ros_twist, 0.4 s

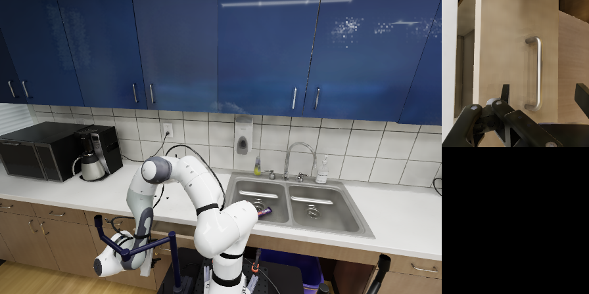R 193 396 96, 77 -35 -53, -58 -4 -81, 75. Camera -556 -90 1069, 90 18 -40, 20 -98 0

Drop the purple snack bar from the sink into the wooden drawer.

twist: {linear: {x: 0.092, y: -0.059, z: 0.159}, angular: {x: -0.17, y: 0.68, z: -0.03}}
gripper: {position: 0.074}
